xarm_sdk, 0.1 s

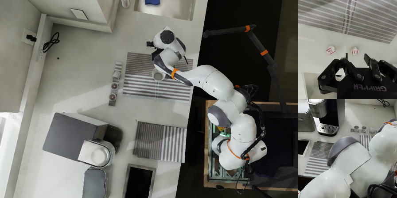R 482 -642 84, 14 -20 -97, 98 14 12, 57. Camera 508 -186 1429, 0 -8 -100, -100 -4 0
arm.set_servo_cartesian([482.3, -641.7, 84.3, 173.2, 12.6, 96.5])
arm.set_gripper_position(546)

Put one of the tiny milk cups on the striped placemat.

arm.set_servo_cartesian([488.0, -645.2, 81.0, 172.6, 12.2, 96.8])
arm.set_gripper_position(541)
